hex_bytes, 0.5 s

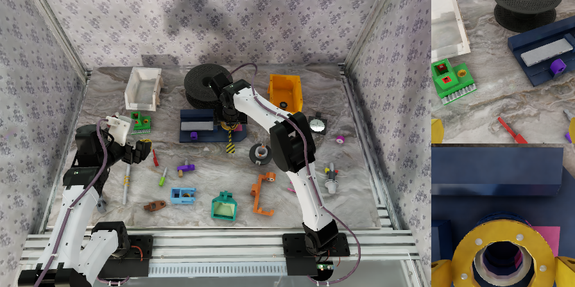R 40 890 600, -1 97 25, 100 0 3, 65. L -261 751 450, 33 53 78, 92 0 -39, 80. Camera 947, -1 87 49, 100 1 0

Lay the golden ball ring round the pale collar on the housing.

8538287EA8008008006EE800800800800800800250
